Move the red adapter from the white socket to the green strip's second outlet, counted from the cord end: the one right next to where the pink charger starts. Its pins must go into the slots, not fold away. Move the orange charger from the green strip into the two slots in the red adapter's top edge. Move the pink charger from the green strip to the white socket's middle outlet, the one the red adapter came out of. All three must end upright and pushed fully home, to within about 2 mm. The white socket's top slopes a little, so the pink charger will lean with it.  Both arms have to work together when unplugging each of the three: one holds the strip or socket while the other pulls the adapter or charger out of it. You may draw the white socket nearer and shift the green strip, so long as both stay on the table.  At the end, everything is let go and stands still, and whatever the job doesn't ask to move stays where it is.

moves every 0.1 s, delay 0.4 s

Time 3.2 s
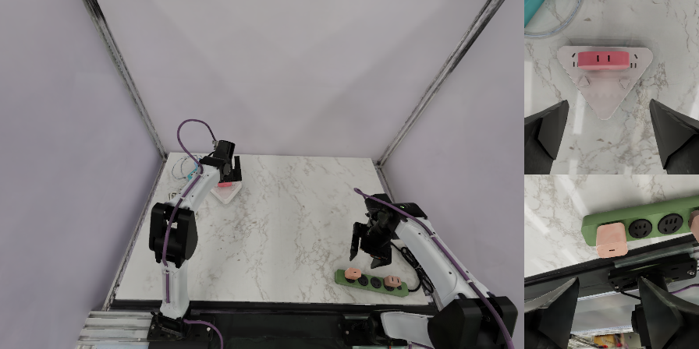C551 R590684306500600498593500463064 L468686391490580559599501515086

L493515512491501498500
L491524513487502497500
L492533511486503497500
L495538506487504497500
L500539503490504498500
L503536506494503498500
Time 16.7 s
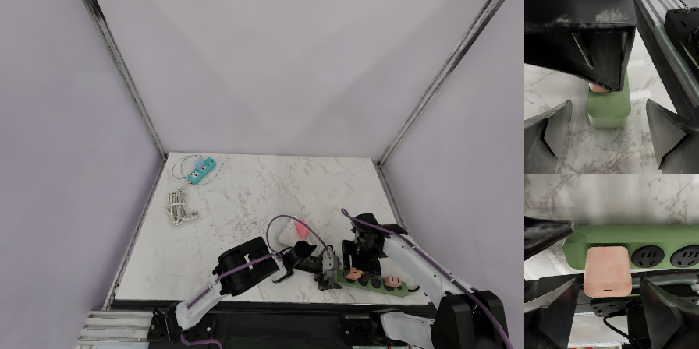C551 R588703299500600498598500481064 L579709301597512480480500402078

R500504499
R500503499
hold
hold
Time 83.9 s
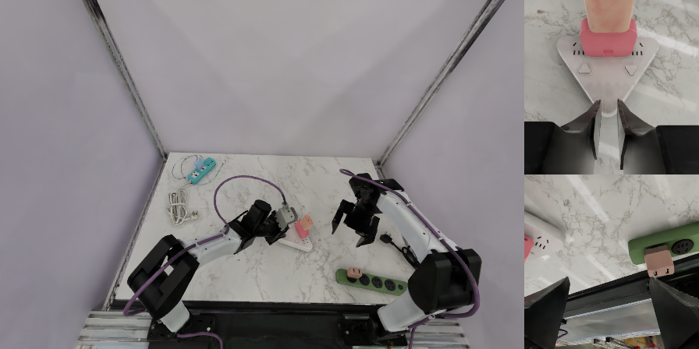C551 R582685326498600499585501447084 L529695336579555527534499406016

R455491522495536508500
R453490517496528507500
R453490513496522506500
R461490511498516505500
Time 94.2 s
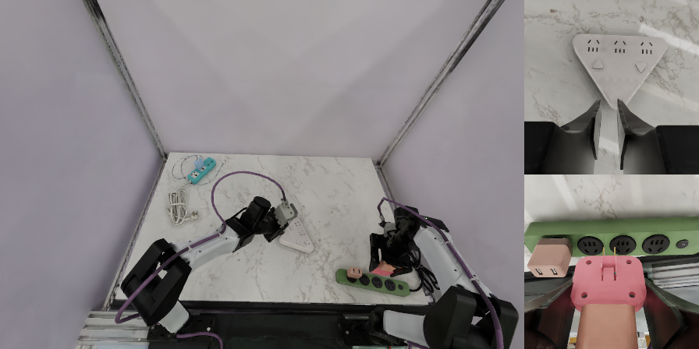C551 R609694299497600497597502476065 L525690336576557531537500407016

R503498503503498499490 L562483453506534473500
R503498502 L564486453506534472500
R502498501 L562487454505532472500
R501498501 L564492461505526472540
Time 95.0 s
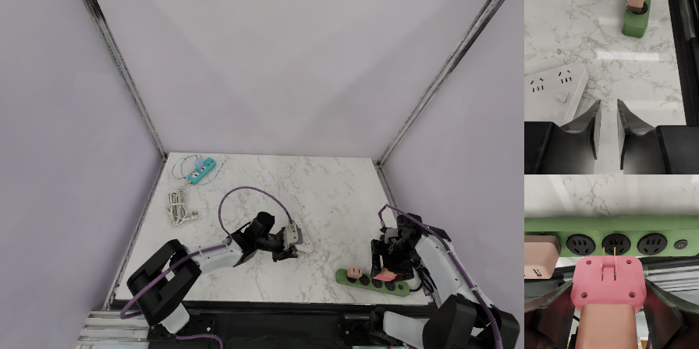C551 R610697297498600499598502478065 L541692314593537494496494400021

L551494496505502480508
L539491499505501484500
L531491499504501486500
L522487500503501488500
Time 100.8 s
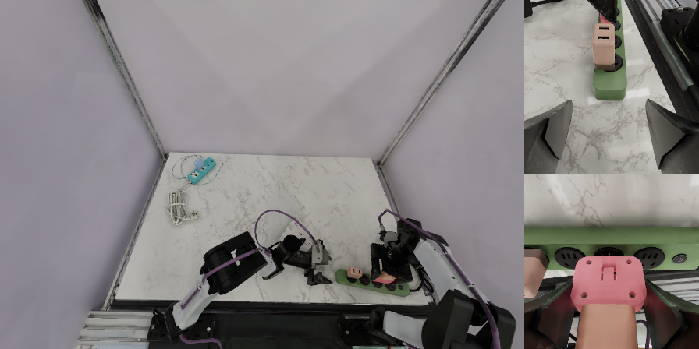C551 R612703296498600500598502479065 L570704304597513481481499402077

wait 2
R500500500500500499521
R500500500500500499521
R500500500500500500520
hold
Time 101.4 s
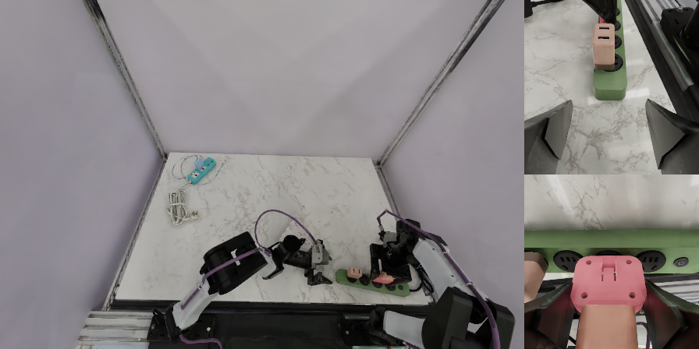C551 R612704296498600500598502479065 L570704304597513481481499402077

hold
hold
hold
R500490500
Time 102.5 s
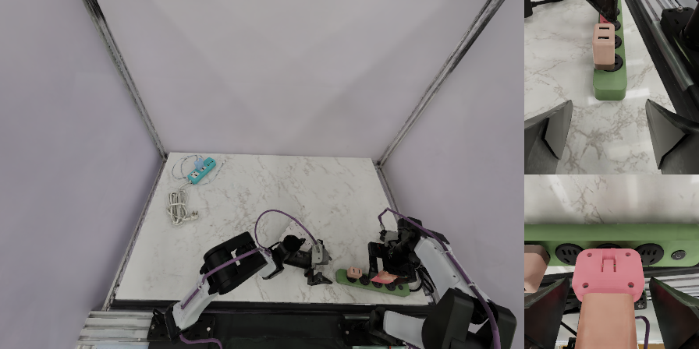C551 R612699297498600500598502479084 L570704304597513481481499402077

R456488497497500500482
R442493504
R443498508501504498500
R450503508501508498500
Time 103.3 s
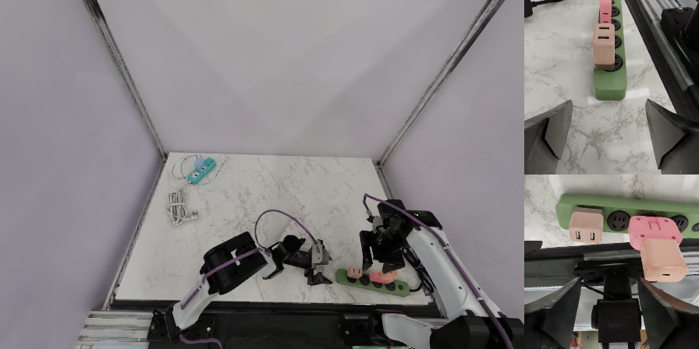C551 R595683300499600499599500489060 L570704304597513481481499402077

R499516510504504499500
R500507510504503499500
R500502508503503499500
R500501504501503499500
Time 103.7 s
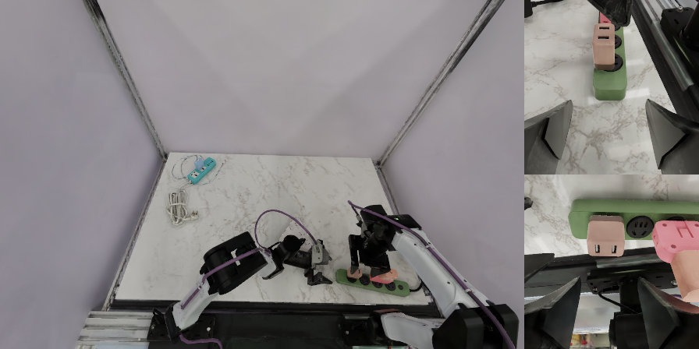C551 R590691299500600496599499484060 L570704304597513481481499402077

R500500502
hold
hold
hold
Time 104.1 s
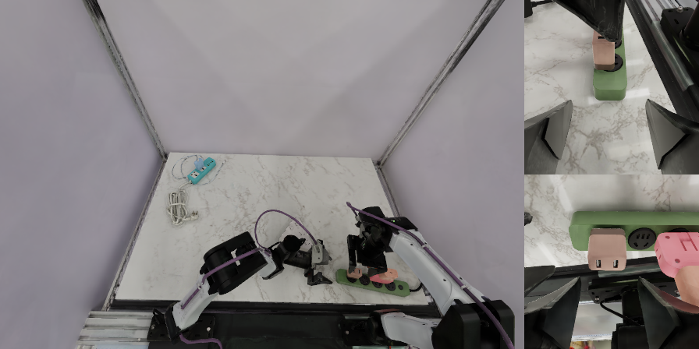C551 R590695301501600499598499482060 L570704304597513481481499402077

hold
hold
R499505501501499501500 L506502499
R498511502 L512505498
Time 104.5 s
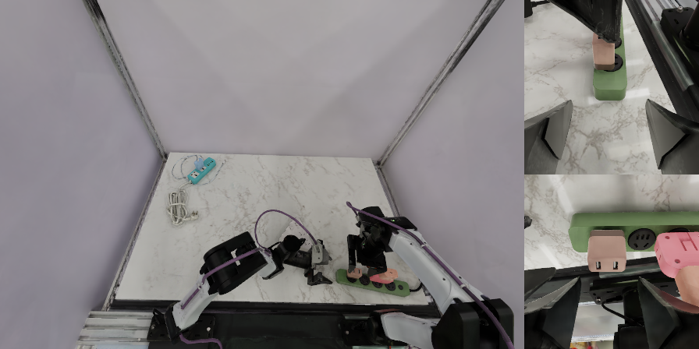C551 R590695301501600499598499480060 L570704304597513481481499402077

R498521501 L523510496
R498530500 L534514494
R498528500 L538518493
R498523503 L536519493499501501500
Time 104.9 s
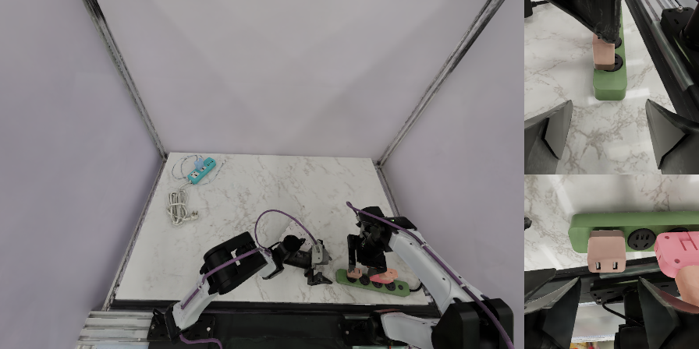C551 R590695301501600499598498479060 L570704304597513481481499402077

R498512505503499502500 L527518496
R498507505503499502500 L520516498
R498503502 L512512499
R499503500 L509508499
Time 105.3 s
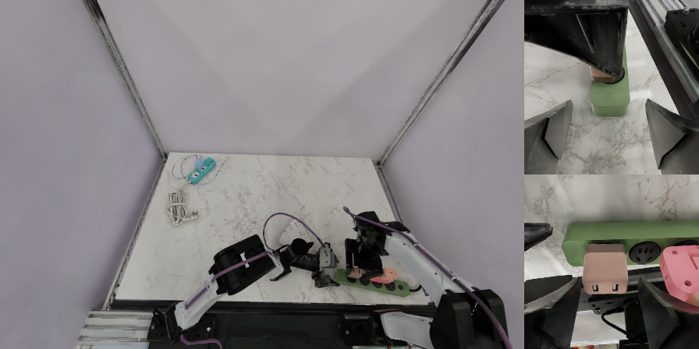C551 R590703300501600497598498479060 L578707302597512480480500402077

R499502498 L507505498
R499502497 L507503498
R499501497 L506503497
R499500498 L506503497
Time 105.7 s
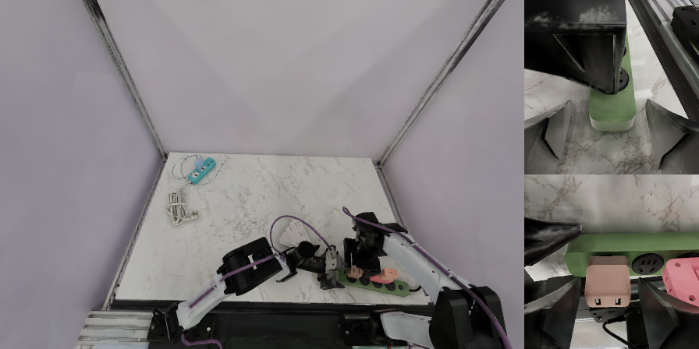C551 R590704302501600500598499479060 L583711302597513480480500402077

R499500500 L505504497
L503504498
L501503499
hold
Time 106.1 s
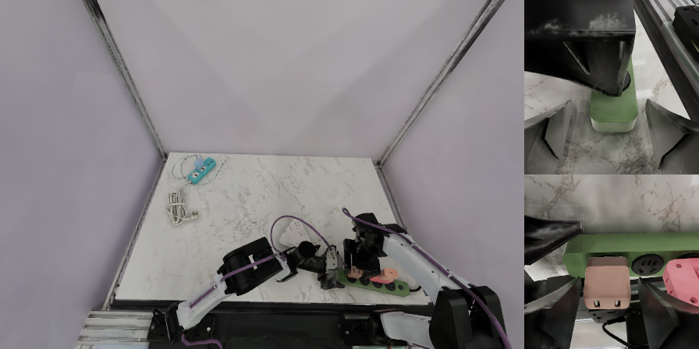C551 R590705301501600499598499479060 L583711302597512481480500402077

hold
hold
hold
hold
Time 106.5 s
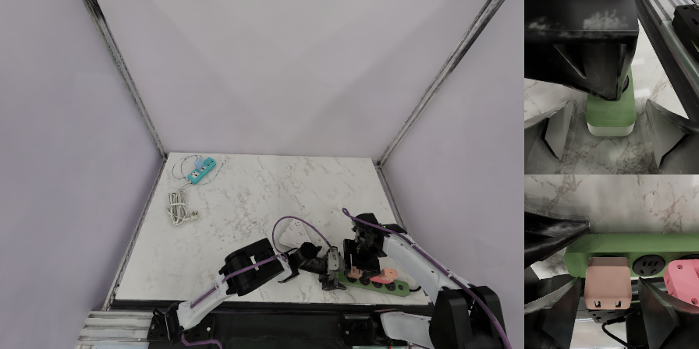C551 R590705301501600500598499480060 L584712301597513480480499402077

hold
R500499500500500499460 L500499501501500499460
R500499500500500499460 L500499501501500499460
R500499500500500499460 L500499501501500499460
R501499500500500500460 L500499501501500499460
R500499500500500500460 L500499501501500499460
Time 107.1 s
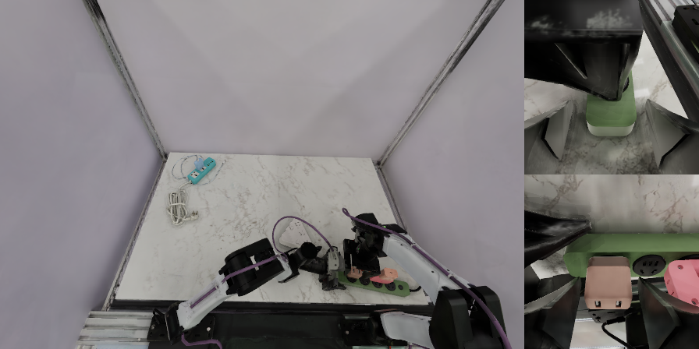C551 R590705301500600500598500480055 L584712301597513480480498402072

R500499500500500500460 L500498501501500499460
L497508500499499502490
L494518499498499505490
L494518498498499505490
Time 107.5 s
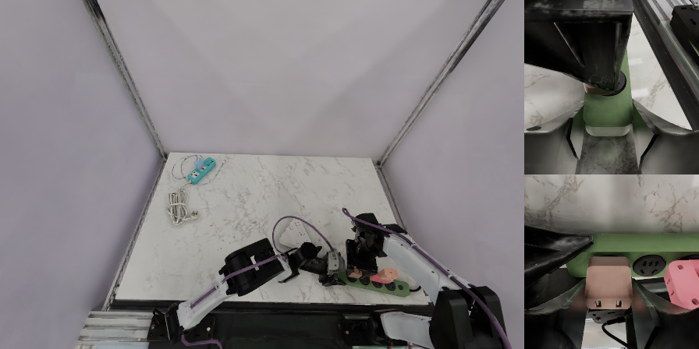C551 R590705301500600500598500480041 L584712301597513479479498402046

L494517498498499505490
L494517498498499505490
L494517499498499505490
L494517499498499505490
L494517498498499505490
L494517498498499505490
L494517498498500505490
R500497501 L494517498498500505490
R500494501 L494516498498499505490
R500490501 L494516498498499505490
R500487501 L495516498497500506490
R500483501 L495516498497500506490
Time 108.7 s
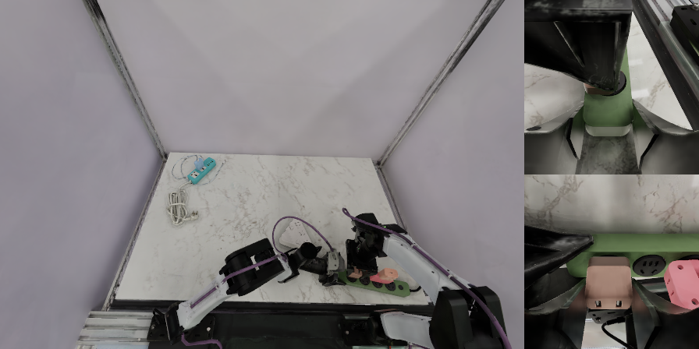C551 R590705301500600500598500480041 L584712301597513479479498402046

R500480501 L495515498497500505490
R500476501 L495514499498500505490
R500474500 L495515498497500506490
R500482499 L495514498497500505490
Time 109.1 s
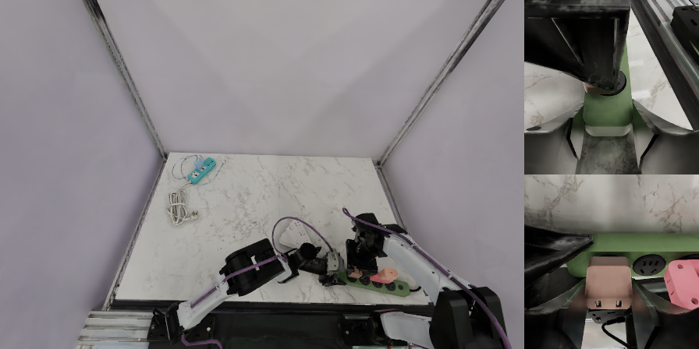C551 R590705301500600500598500480041 L584712301597512480480499402046

R501492496 L495513498497500505490
R501498495496500499490 L495513498497500505490
R500498498 L495513498497500505490
L495513498497500505490
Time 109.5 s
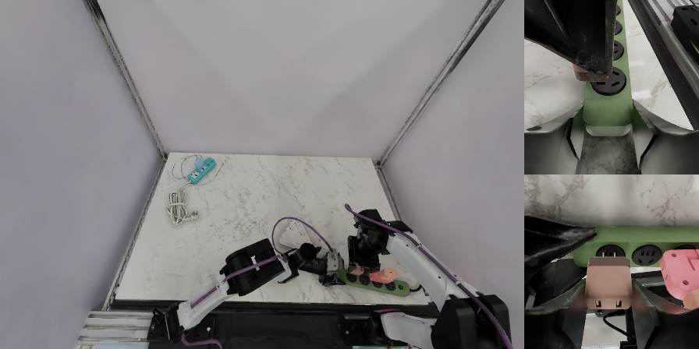C551 R590699303500600503598500480041 L584713301597512480480499402045

L495513498497500505490
L495513498497500505490
L495513498497500505490
L495513498497500505490
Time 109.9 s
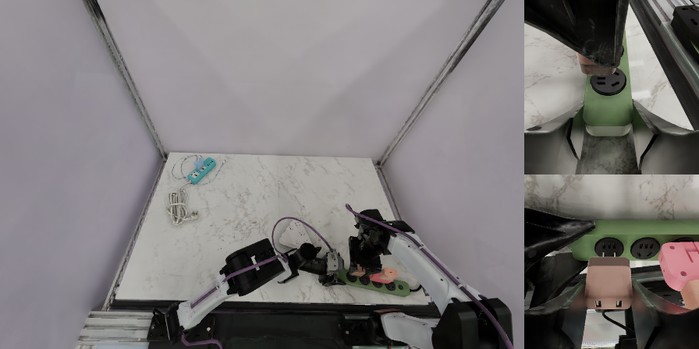C551 R590698301500600501598500481041 L584713301597512480480499402045

L495513498497500505490
L495513498497500505490
L495513498497500505490
L495513498497500505490
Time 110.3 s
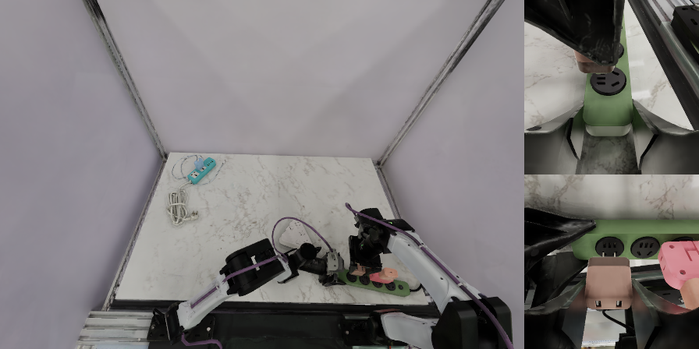C551 R590698302500600501598500481041 L584713301597512480480499402045

R502500510 L498504499499500503490
R504499519 L501494501500500500490
R509498538 L503488502501501498490
R514498552501501500490 L505481502502501495490
R512496560501506501490 L505481503502501495490
R508494559500511502490 L505482502502501496490
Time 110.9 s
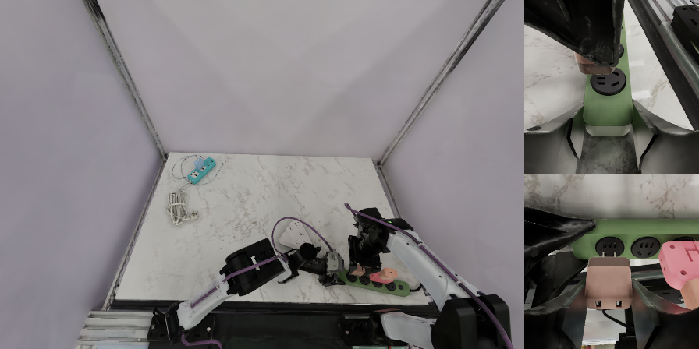C551 R590698303501600499598499481041 L584713301597512480480499402045

R498490553499519503490 L504483502502501496490
R492487547497527504490 L504483502502501496490
R482488538494533505490 L504483502502501496490
R476489531493537506490 L504483502502501496490
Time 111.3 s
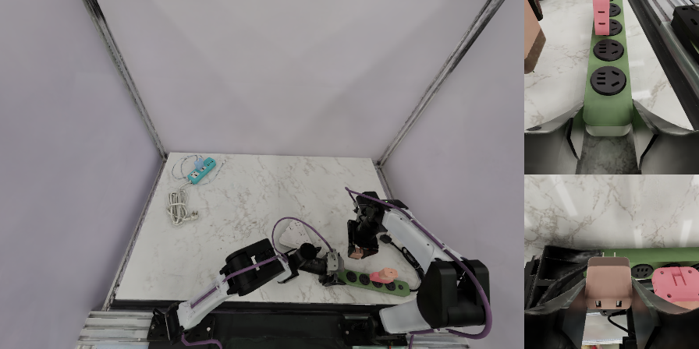C551 R592697319500600499597500477041 L584713301597512480480499402045

R464493519492539506490 L504483502502501496490
R454496510492539506490 L505483501502501496490
R442499502492537506490 L505484501502501496490
R436501499492537506490 L505484502502500496490
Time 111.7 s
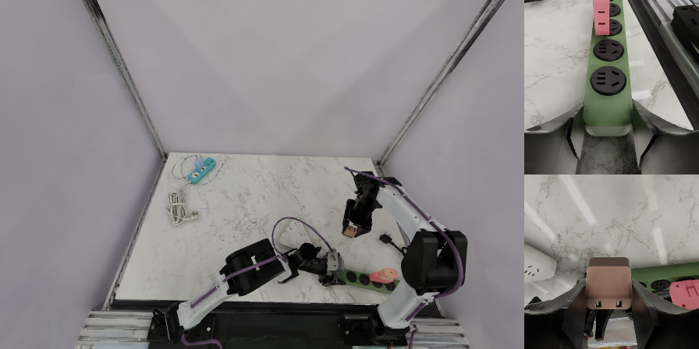C551 R590693337497600499590502457041 L584713301597512480480499402045

R437502499493537506490 L504484502502500496533
R439503500494538505490 L504484502502500496533
R447503502495534505490 L504485502502500496531
R455505504496530504490 L505480503503500494500
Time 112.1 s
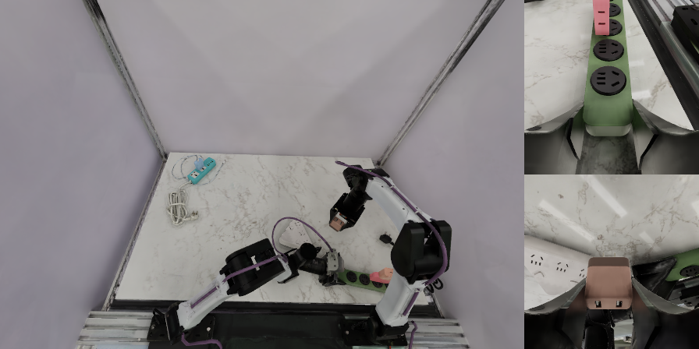C551 R577692342492600496572503430041 L584713301597512480480499402045

R470511504497522503490 L499478504503500496500
R482516504498516503490 L493477504503500497500
R492514503499511502490 L484475505502500499500
R498512500498507501490 L475480504502500502500
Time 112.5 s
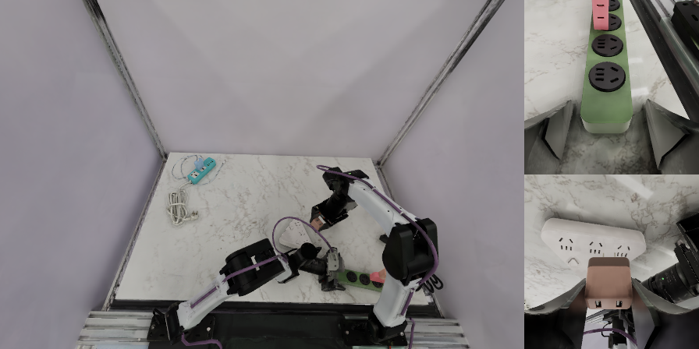C551 R558693341487599494549501413041 L584714301597514480480498402077

R499509498498504501490 L469487505501500505500
R499507497498502501490 L467491504501501507500
R500507497 L468492502501502507500
R500507496 L468492500501503507500
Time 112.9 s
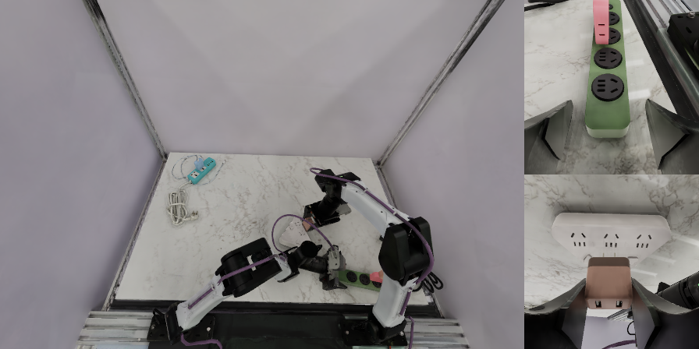C551 R552695342485599495536501407041 L583708301597513480480499402077

R500507496 L468491499501503506500
R500505497 L468491499500503506500
R500503499 L472494498500504506500
L476497498500504505500
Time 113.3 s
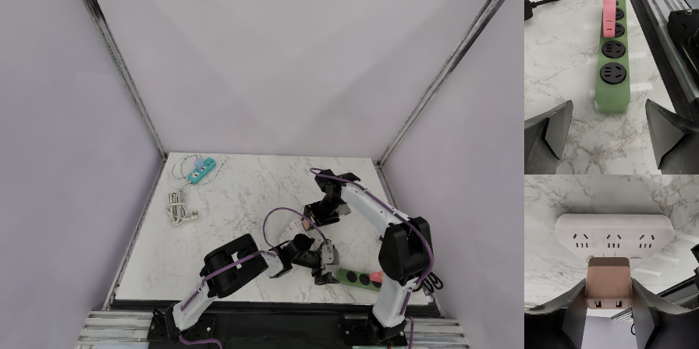C551 R552695343484599496534501406041 L575702304597519483482499402077

L483503495500504504500
L487509493499504503500
L491510493499503502500
L493509493499503501500
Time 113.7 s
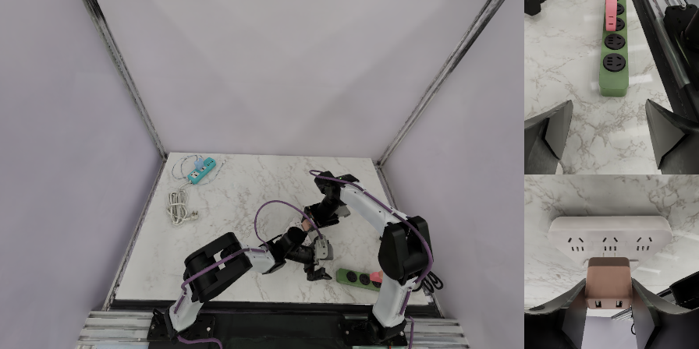C551 R552697342484599494534500406041 L567696306596524483483500401077

L494507494
L495505495
L496503496
L499500498
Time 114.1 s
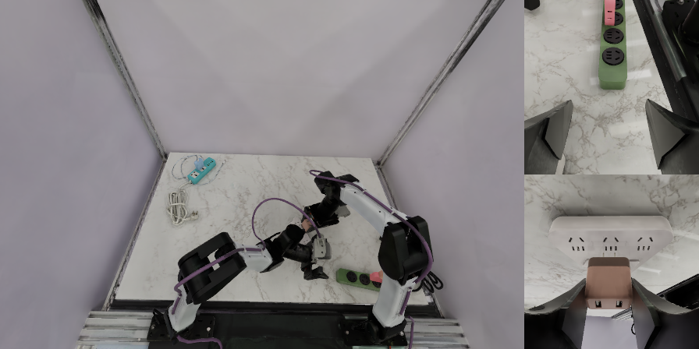C551 R552697342484598494534500406041 L565696306595526482482499402077

hold
L501498501
L501498501
L501499501
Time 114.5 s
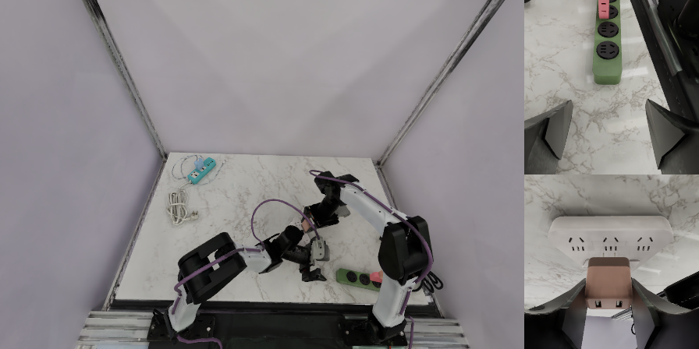C551 R552697342484598494534500406041 L563698305594527480480498402077

hold
hold
hold
hold
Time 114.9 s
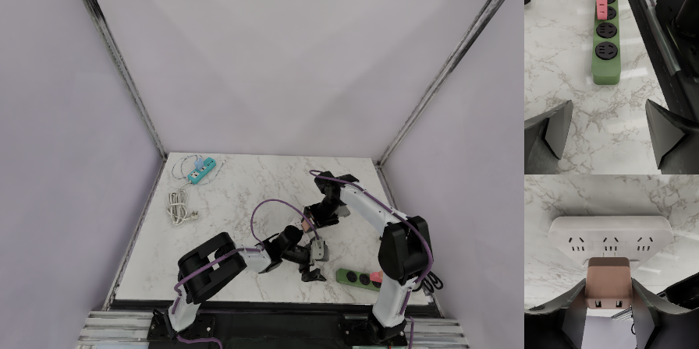C551 R552697342484598494534500406041 L563698304594527480479498402077

hold
R498501498
R496503497
R494504496
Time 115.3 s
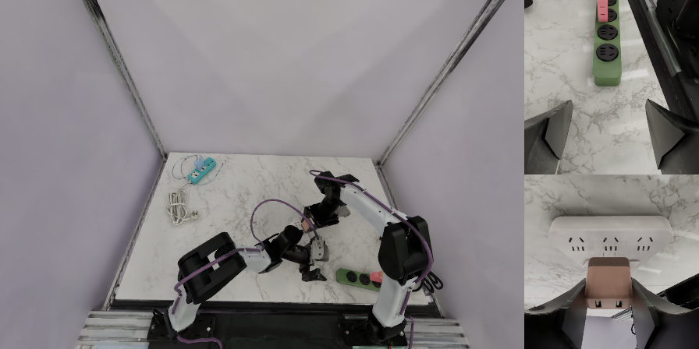C551 R552697342484598494534500406041 L564697305594526480479499402077

R492504497
R491505499
R491505501
R494503502
R495502503
R496501503
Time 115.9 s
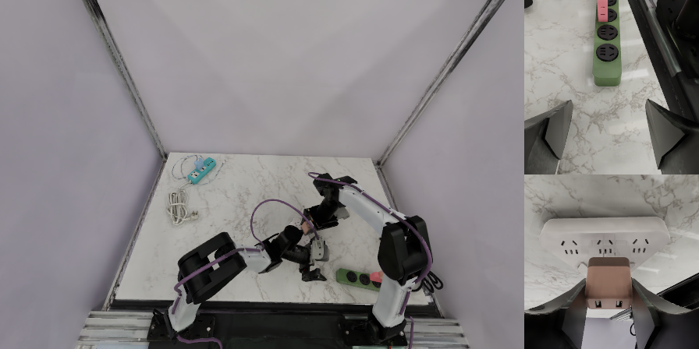C551 R551698340484598492534498406041 L564697305594526480479499402077

R496500503
R497500502
R497500502
R497500501
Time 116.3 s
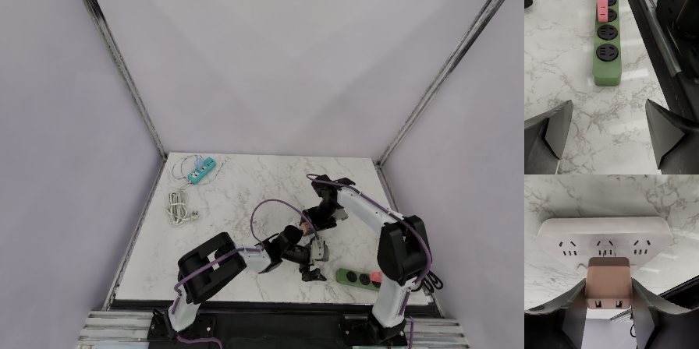C551 R550700340484598493534498406041 L564697305594526480479499402077

R498500501
hold
hold
hold
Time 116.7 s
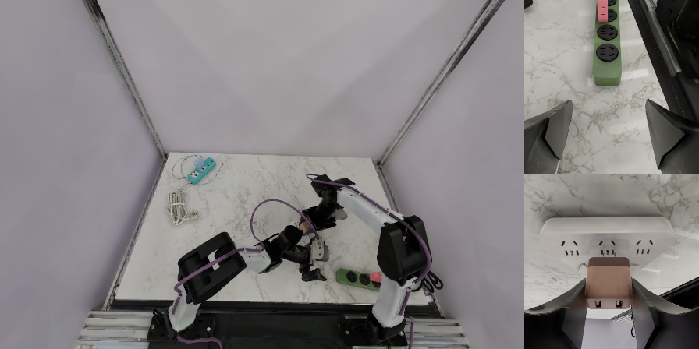C551 R550700340484598494533499406041 L564697305594526480479499402077

hold
R500502500
R499504500
R499507500
R498510499
R498509500
R498507500
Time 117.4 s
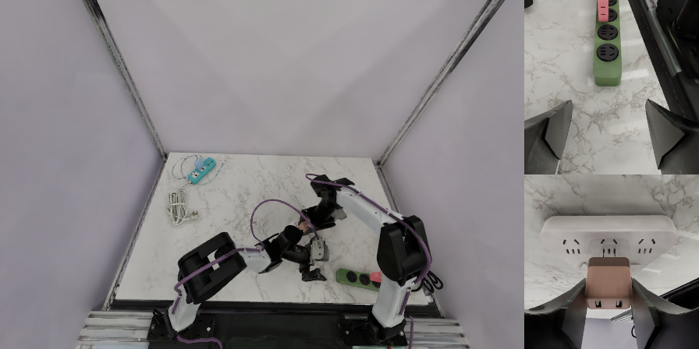C551 R549700341484598494533500406041 L564697305594526480480499402077

R499504501
R500502500
R500502500
R500502500
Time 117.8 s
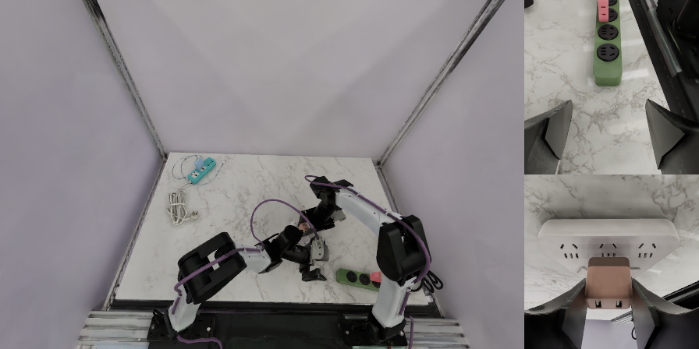C551 R549702340484598494533500406041 L564697305595526480480499402077

R500502500
hold
hold
hold
hold
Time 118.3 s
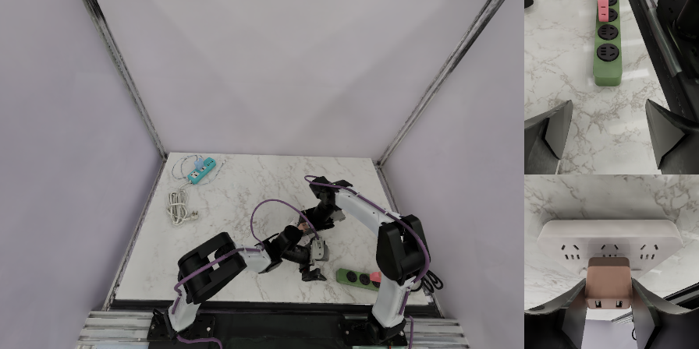C551 R549702341484598494533500406041 L564697305595526480480499402077

R500507498
R499513497499500499490
R500517494497500498490
R501520491495500497490
R502520490495499497490
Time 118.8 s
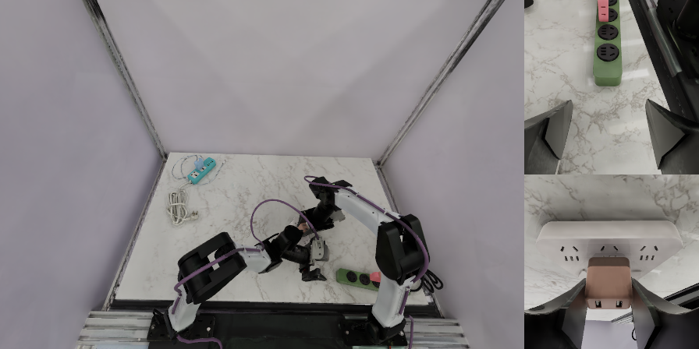C551 R548703340484598494533500406041 L564697305595526480480499402077

R502520490495499497490
R500511495498499498490
R500499502501500500490
hold
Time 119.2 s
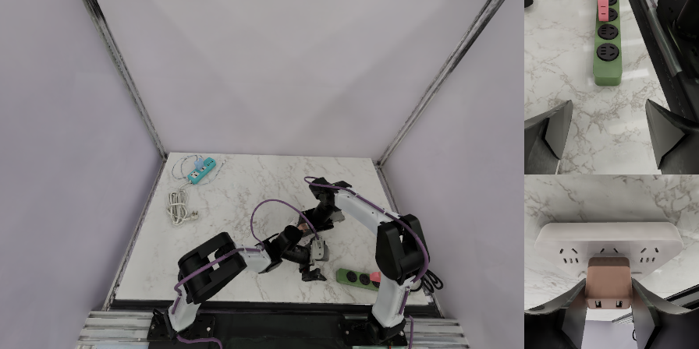C551 R548703340483598494533500406041 L564697305594526480480499402077

hold
hold
hold
R501500501501500499523
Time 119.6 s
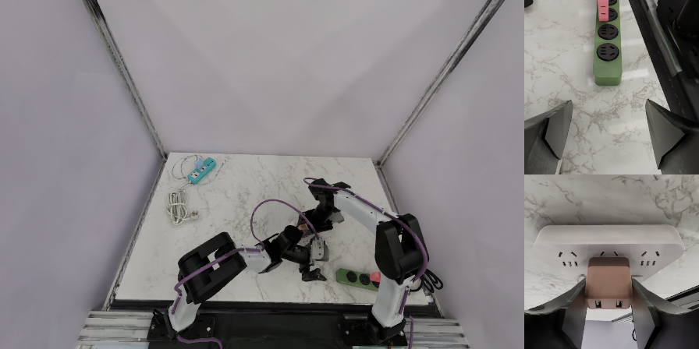C551 R548705340483598493533499406041 L564697305594526480480499402077

R501500501501500499523
R501500501501500499522
hold
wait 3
R502490501
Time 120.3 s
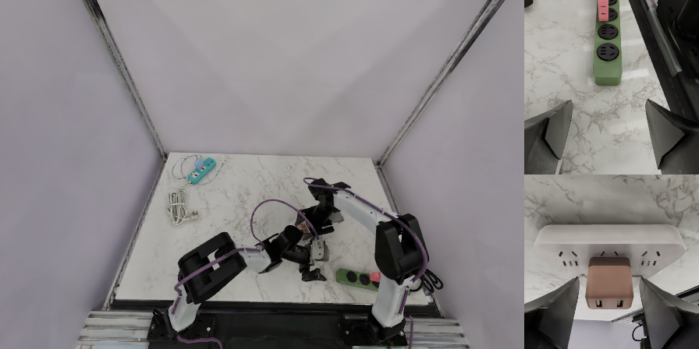C551 R548705340483598494533500406063 L564697305594526480480499402077

R503480501
R506463501
R508445504
R509444504
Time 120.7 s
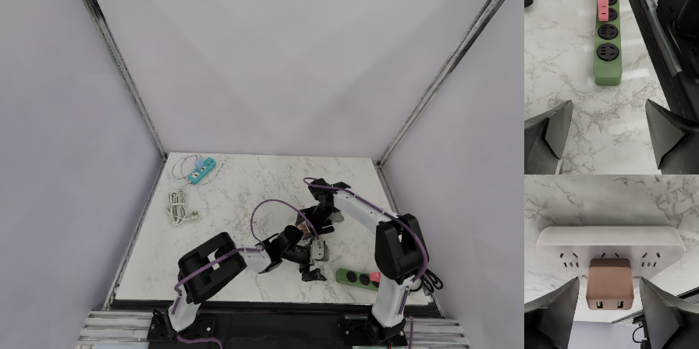C551 R548705340484598494533500406063 L564697305594526480480499402077

R509450501
R510466496
R509476496
R507481497
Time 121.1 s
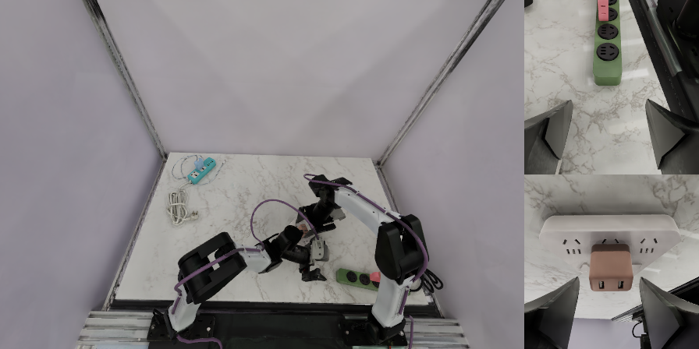C551 R548698341484598493533499406063 L564697305594526480480499402077

R506482500503499501500
R505482502503499502500
R504482503504499502500
R504483503504499502500
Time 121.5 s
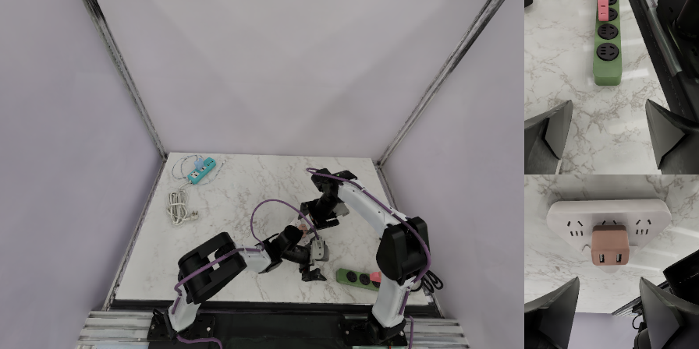C551 R549692341485598491532497405063 L564697305594526480480499402077

R501487502503499502500
R500493500
hold
R499503500
